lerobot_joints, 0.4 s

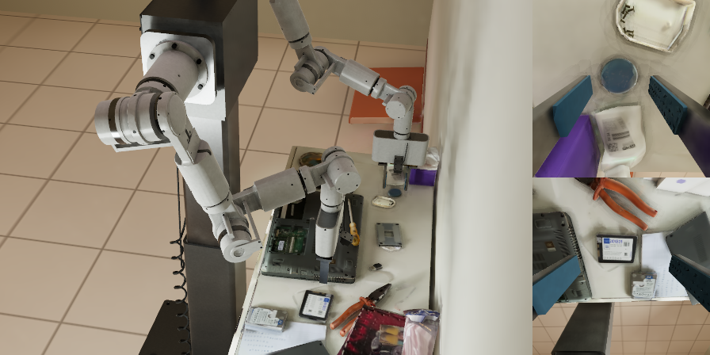R joints -75 103 65 -86 -5 106 27, 323 -116 167, -1 1 -100, 0 -100 -1, 94. L joints -113 -86 110 -52 -12 73 72, 449 446 34, -1 0 -100, -100 -7 1, 57. Torso joints 414. Base. Camera 503 -1560 1453, -18 80 -58, 97 23 0
{"right_j1.pos": -75.1, "right_j2.pos": 103.5, "right_j3.pos": 64.5, "right_j4.pos": -86.2, "right_j5.pos": -5.0, "right_j6.pos": 105.5, "right_j7.pos": 26.6, "right_grip.pos": 100, "left_j1.pos": -112.5, "left_j2.pos": -85.7, "left_j3.pos": 110.2, "left_j4.pos": -51.9, "left_j5.pos": -11.9, "left_j6.pos": 72.6, "left_j7.pos": 72.2, "left_grip.pos": 61, "t1.pos": 414.4, "forward.pos": 0.0, "left.pos": 0.0, "turn_left.pos": 0.0}

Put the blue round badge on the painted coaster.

{"right_j1.pos": -75.1, "right_j2.pos": 103.5, "right_j3.pos": 64.5, "right_j4.pos": -86.2, "right_j5.pos": -5.0, "right_j6.pos": 105.5, "right_j7.pos": 26.6, "right_grip.pos": 100, "left_j1.pos": -113.9, "left_j2.pos": -86.5, "left_j3.pos": 110.7, "left_j4.pos": -45.6, "left_j5.pos": -12.2, "left_j6.pos": 68.0, "left_j7.pos": 72.9, "left_grip.pos": 61, "t1.pos": 414.4, "forward.pos": 0.0, "left.pos": 0.0, "turn_left.pos": 0.0}
